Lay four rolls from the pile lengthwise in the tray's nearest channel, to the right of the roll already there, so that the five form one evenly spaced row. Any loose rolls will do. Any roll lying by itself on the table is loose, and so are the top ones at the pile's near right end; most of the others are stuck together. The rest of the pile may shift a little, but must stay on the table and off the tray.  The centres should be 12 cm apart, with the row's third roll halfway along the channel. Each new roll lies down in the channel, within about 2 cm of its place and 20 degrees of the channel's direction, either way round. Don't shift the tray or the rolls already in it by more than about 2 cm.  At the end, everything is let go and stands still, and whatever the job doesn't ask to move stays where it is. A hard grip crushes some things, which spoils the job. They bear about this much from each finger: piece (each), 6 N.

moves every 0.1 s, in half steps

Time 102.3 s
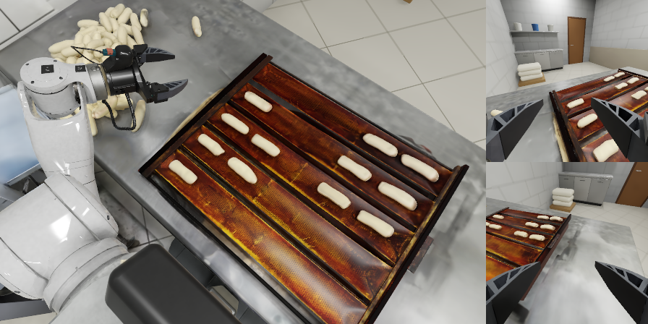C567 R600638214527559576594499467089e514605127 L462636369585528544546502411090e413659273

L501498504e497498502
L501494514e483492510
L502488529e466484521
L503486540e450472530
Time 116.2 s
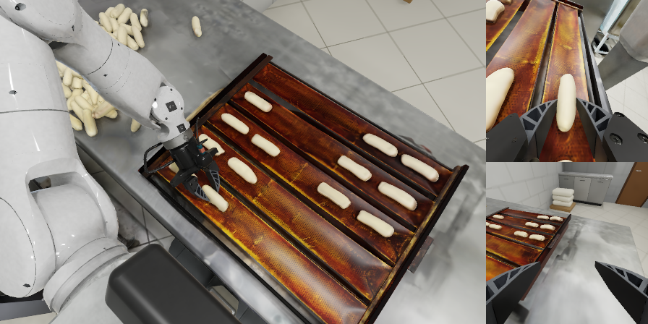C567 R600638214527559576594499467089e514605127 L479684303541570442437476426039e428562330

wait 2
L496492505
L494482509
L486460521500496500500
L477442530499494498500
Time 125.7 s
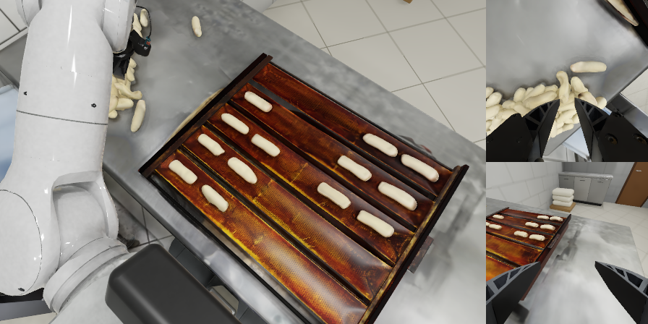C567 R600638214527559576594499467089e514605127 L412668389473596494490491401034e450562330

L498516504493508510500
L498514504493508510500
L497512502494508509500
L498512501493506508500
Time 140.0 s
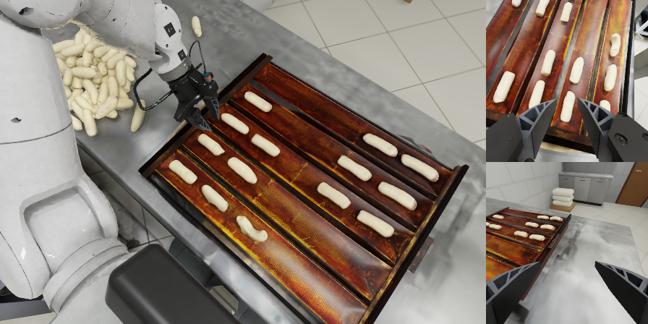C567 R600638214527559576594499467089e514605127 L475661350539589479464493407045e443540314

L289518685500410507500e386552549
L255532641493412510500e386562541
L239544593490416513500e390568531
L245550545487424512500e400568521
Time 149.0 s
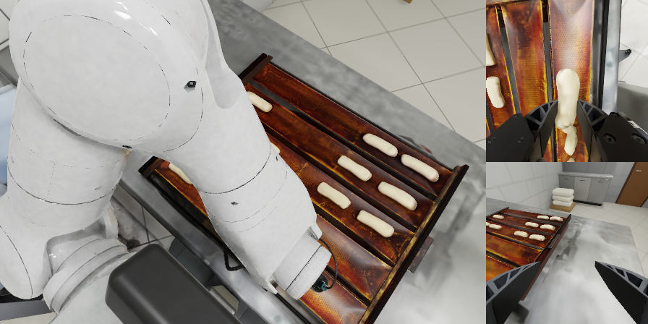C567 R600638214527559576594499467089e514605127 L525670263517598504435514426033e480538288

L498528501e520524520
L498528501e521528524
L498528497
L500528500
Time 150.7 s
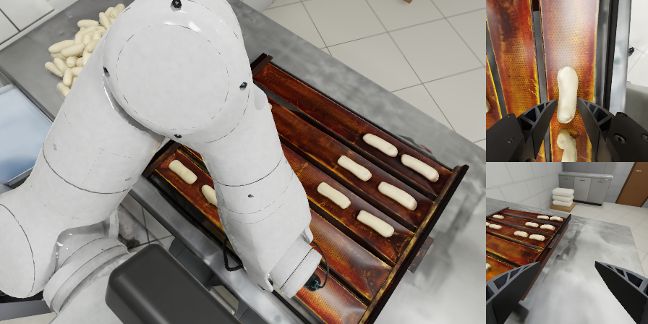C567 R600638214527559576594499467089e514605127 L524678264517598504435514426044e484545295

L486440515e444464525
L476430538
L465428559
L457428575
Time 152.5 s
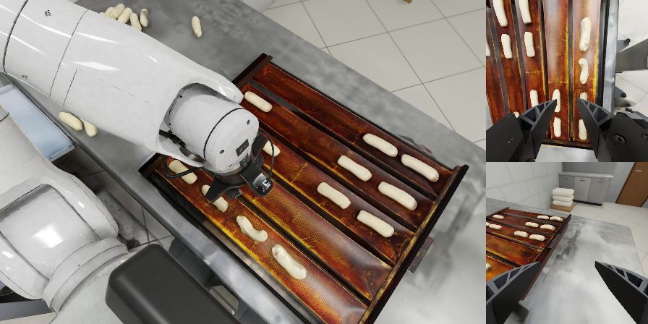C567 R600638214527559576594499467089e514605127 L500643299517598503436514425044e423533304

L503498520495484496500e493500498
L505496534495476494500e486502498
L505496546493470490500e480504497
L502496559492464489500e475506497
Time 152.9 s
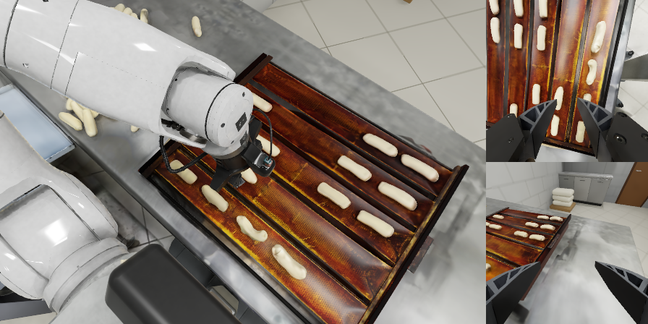C567 R600638214527559576594499467089e514605127 L501643306521598503451513414044e421534303

L499494571490456487500e471506495
L494494582491450484500e468508494
L484496595490444483500e464510492
L473498603490440483500e462512493
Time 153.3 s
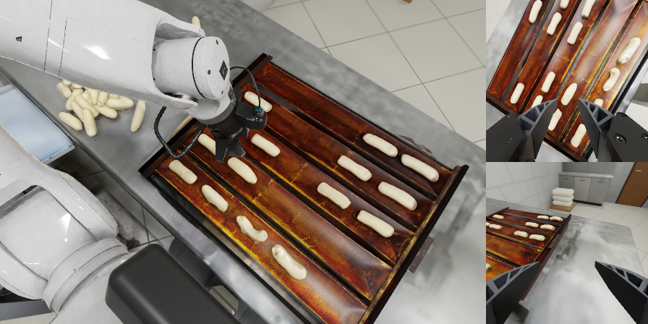C567 R600638214527559576594499467089e514605127 L498642324531595505486510401044e415535302

L460500613491436482500e460514493
L444504618491432482500e458516491
L426510621491428482500e458516491
L408518620492428483500e458518491
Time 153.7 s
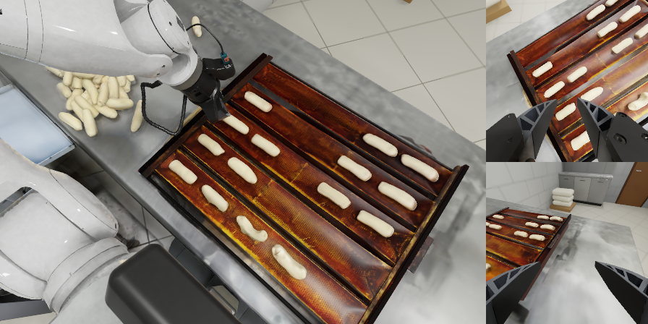C567 R600638214527559576594499467089e514605127 L486644348537591517535503407044e407538301

L387526613492426486500e458522491
L370534604492424489500e458522491
L357540589493426490500e460524490
L346548572492426493500e461524492
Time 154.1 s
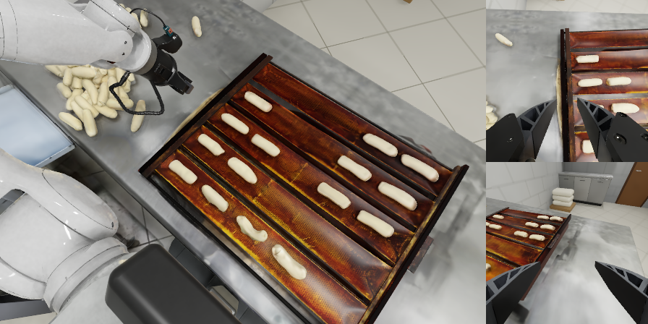C567 R600638214527559576594499467089e514605127 L459651368531590531578494438044e399542299

L337556553489428496500e464526492
L333562531489430498500e465526494
L334566513490434500500e467526493
L340566494488438501500e470526493
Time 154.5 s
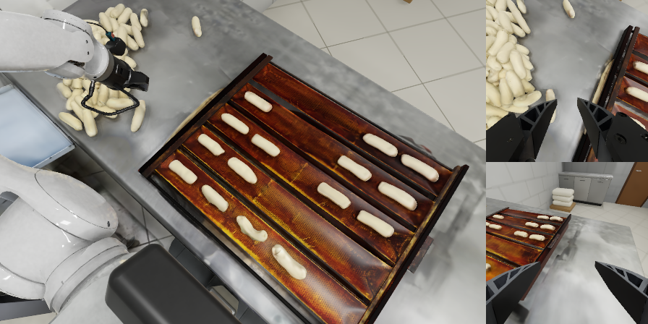C567 R600638214527559576594499467089e514605127 L424664374514592536598491483044e393547297

L347566478488442504500e472524493
L362562467488448504500e476522495
L377556457488454504500e479520496
L392548454489458506500e482518496
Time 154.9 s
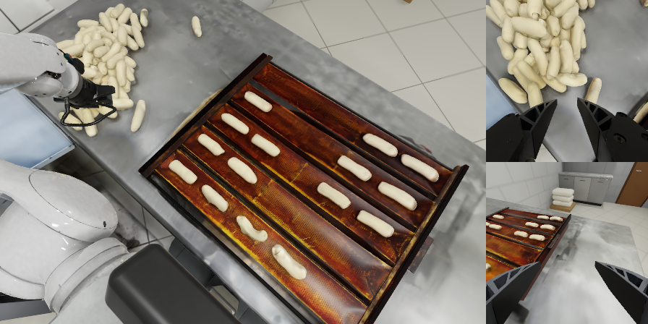C567 R600638214527559576594499467089e514605127 L396675367498595531598495520044e388551296

L411542455489466506500e485516496
L431534459491474504500e489514498
L451524469494480502500e492510499
L474516482496488501500e494506499
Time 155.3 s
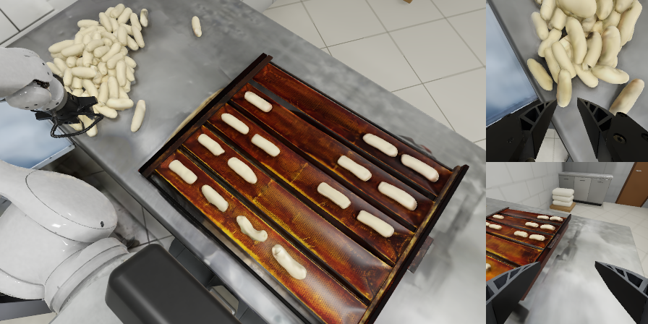C567 R600638214527559576594499467089e514605127 L383681360491596525593500536044e386553296

L490508493e497504500
L500504497
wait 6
L500504500
L500508503
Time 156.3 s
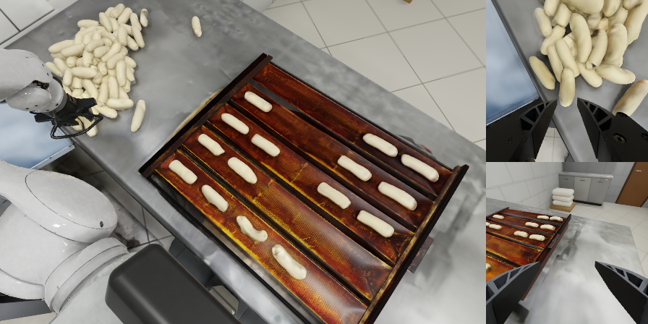C567 R600638214527559576594499467089e514605127 L383682359491597524593500538044e386554296

L498516504
L496522505
L495526504
L496528505
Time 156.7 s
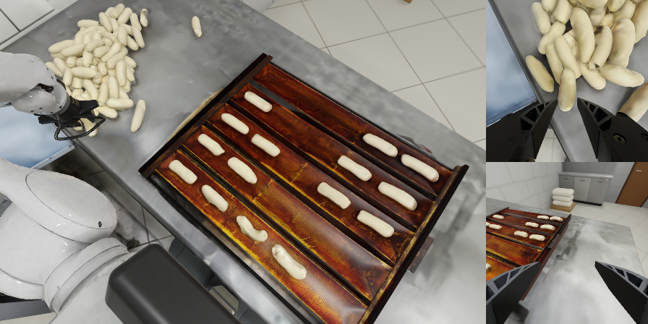C567 R600638214527559576594499467089e514605127 L382686360490597524592500538044e385557298

L496528505
L496528505
L496526505
L496526505
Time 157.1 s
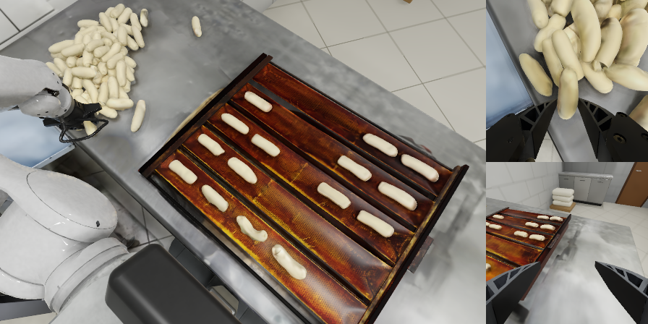C567 R600638214527559576594499467089e514605127 L382691361490597524592500538044e384561301

L498520504
L500514503
L500506503501500502489
L498502501501500502489
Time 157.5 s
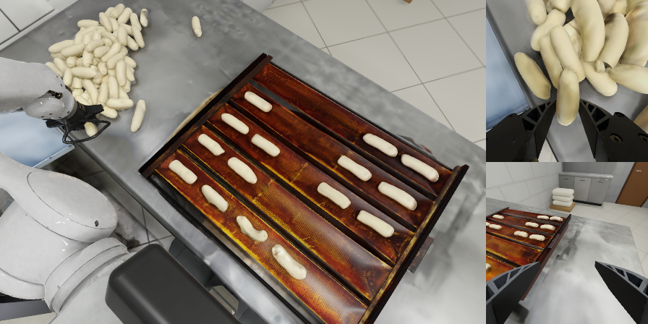C567 R600638214527559576594499467089e514605127 L381694362490597524592500538037e384563302

L499500498500502500493
hold
hold
hold
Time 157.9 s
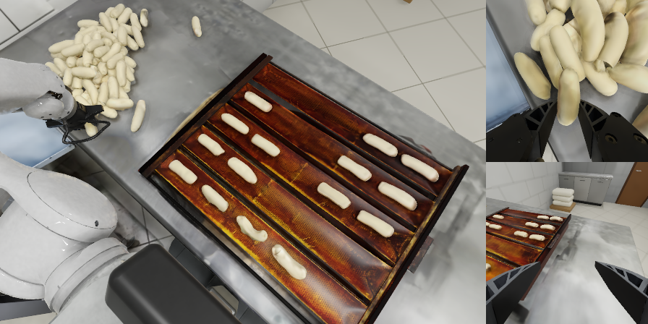C567 R600638214527559576594499467089e514605127 L381694362490597524593500538034e384563302

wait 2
L500490500
L500480497
L510458497501502502500
L522440496503506500500
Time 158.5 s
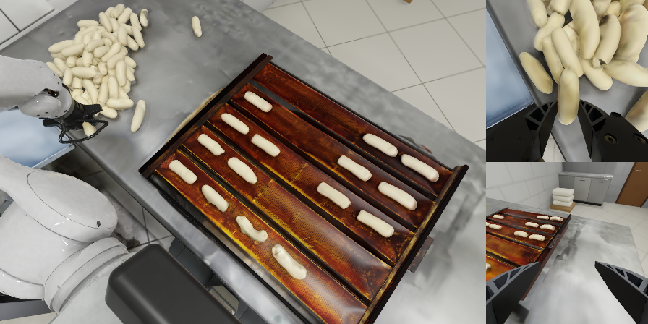C567 R600638214527559576594499467089e514605127 L383689360490597523593501536034e385559300

L550428493502520499500
L569428488502530499500
L584430489504534499500
L589430485503536500500
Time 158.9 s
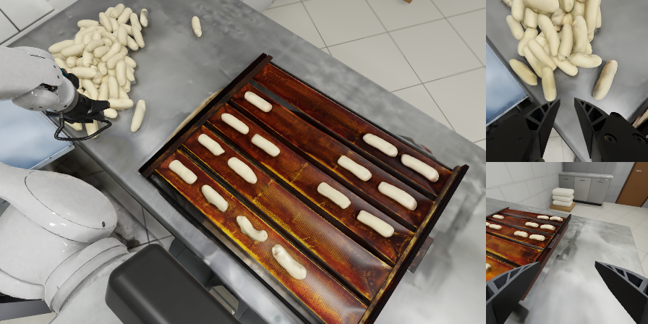C567 R600638214527559576594499467089e514605127 L397675356496597525599500516034e388549292

L592430485502538499500
L590430487503538500500
L592432485504538499500
L594432484504538499500
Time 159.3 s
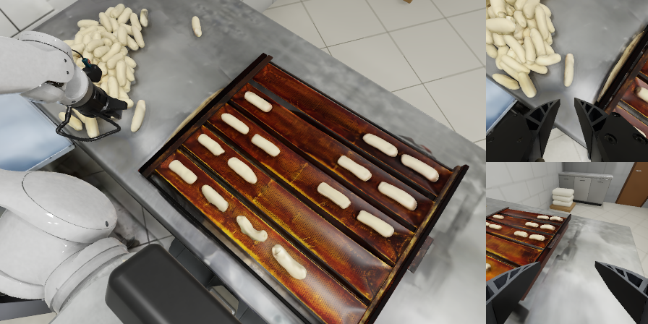C567 R600638214527559576594499467089e514605127 L416662352503597525599500488034e391542285

L592432485502538499500
L592430485502538499500
L593430487504538499500
L593432487504538499500
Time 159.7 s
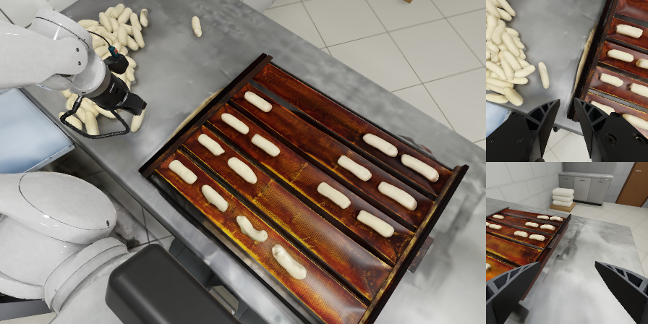C567 R600638214527559576594499467089e514605127 L435649347510597523592499462034e393538279

L592432485504538499500
L594432484503538498500
L592434485503538498500
L589436488503536498500e524482502
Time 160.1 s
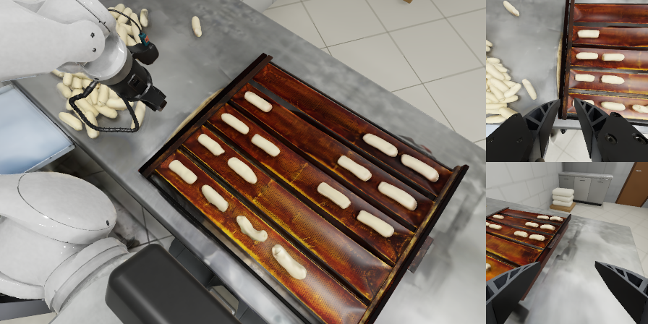C567 R600638214527559576594499467089e514605127 L453636343517597520579499438034e394537278

L566452490502526499500e530476500
L538470497501516502500
L518486501503508500500
L508494501e508494497
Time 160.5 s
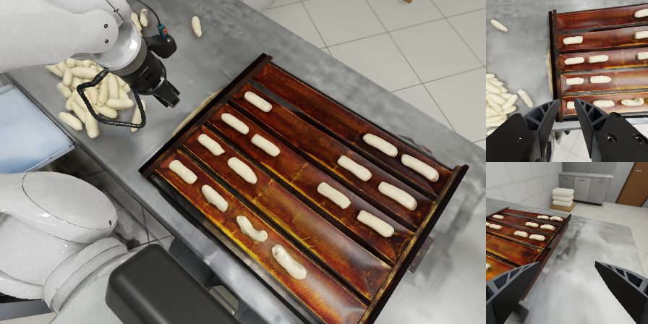C567 R600638214527559576594499467089e514605127 L460631342519596518572499430034e397534278

Le508494497
hold
hold
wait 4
L498504507499496498500e499502506
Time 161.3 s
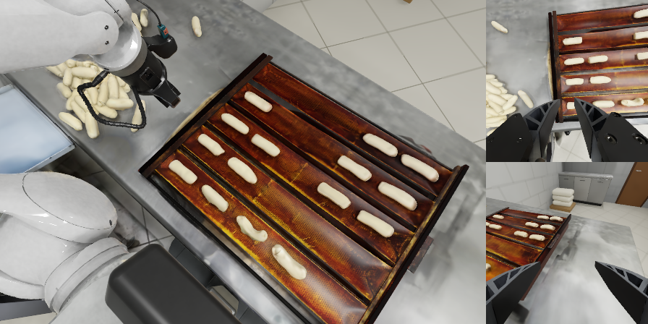C567 R600638214527559576594499467089e514605127 L460631342519596519572500430034e398534278

L489516526496484491500e496506515
L475536549492468483500e492514529
L451558567490454480500e489520541
L418580577490442480500e486526548
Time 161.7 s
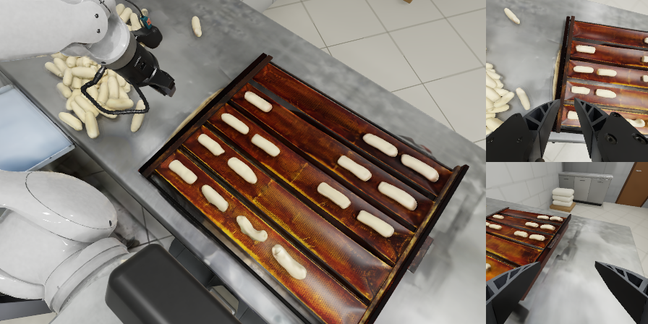C567 R600638214527559576594499467089e514605127 L453639354526594522586488451034e397537284

L380604576489432486500e484532552
L342626563488424494500e483538553
L309640537488422504500e483542553
L291640506488428514500e483542548
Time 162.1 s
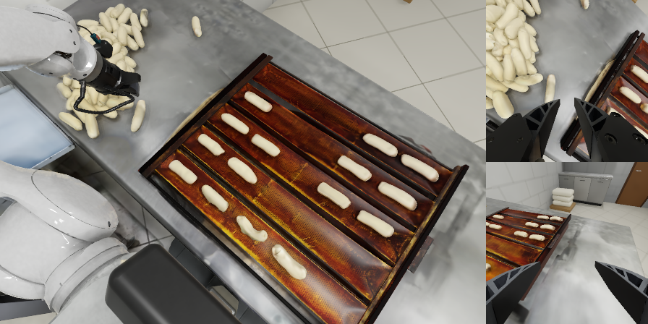C567 R600638214527559576594499467089e514605127 L420662367515595529599484501034e393544293

L289626477489436518500e486540541
L307602458491446522500e490534533
L345574452490460520500e491528524
L407544463492476513500e494518515
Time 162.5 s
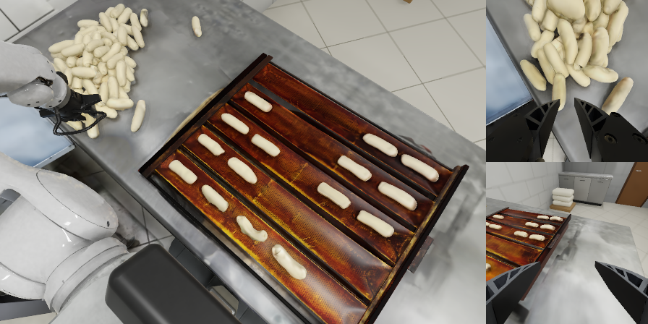C567 R600638214527559576594499467089e514605127 L386680360492596525594499535034e391550299

L462520483496490505500e498508507
L492508493
L499504496
L499504496
L499504496
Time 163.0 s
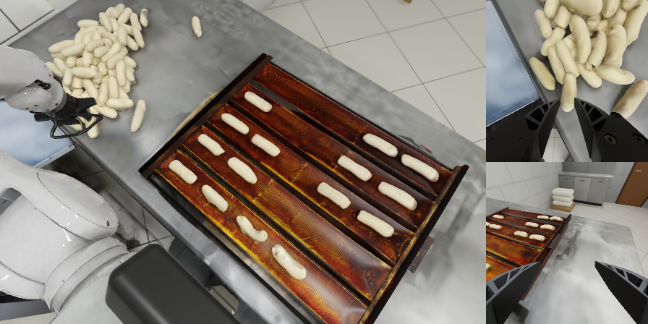C567 R600638214527559576594499467089e514605127 L383682359490597524593500537034e391551300

hold
hold
hold
L501504502500500500511
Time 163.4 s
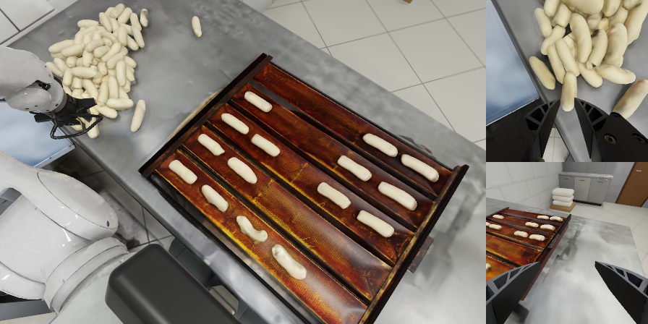C567 R600638214527559576594499467089e514605127 L383682359490597524593500537036e391551300

L502508503500500500511
L502514506500500500507
L502516509
L502514509
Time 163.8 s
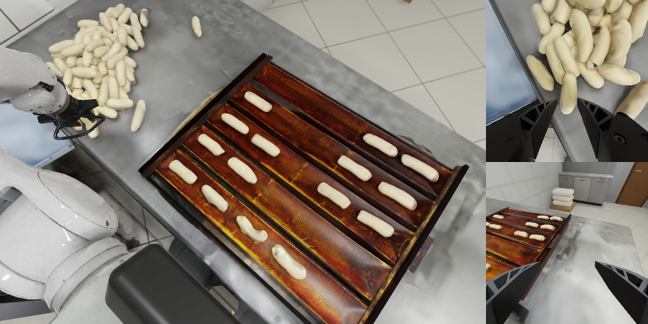C567 R600638214527559576594499467089e514605127 L383685360491597523593500538044e390553302

L500512507
L500514507e487518500
L502514506e486518498
L505510506
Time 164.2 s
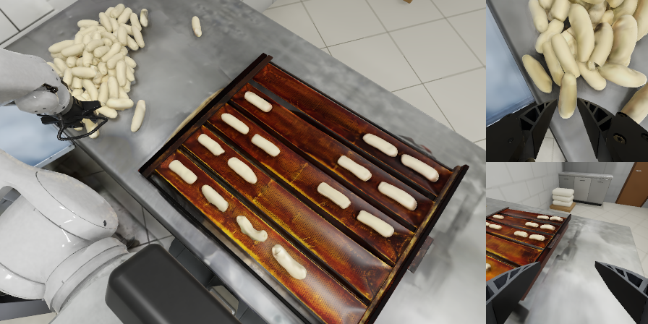C567 R600638214527559576594499467089e514605127 L383687361490597523593500538044e388556302

L502508506
L498510504
L498510504
L498508504
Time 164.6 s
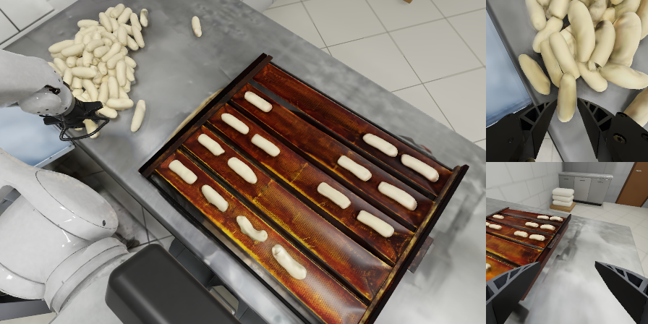C567 R600638214527559576594499467089e514605127 L383689361491597523593500538044e388558303

L498508504
L500506503
L500506503
L498506504
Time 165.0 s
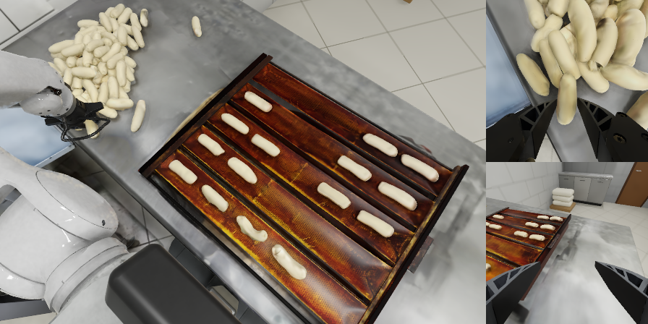C567 R600638214527559576594499467089e514605127 L383691362491597523593500538044e387559304

L498508504
L498508504
L500508503e490512497
L498508504e490510497
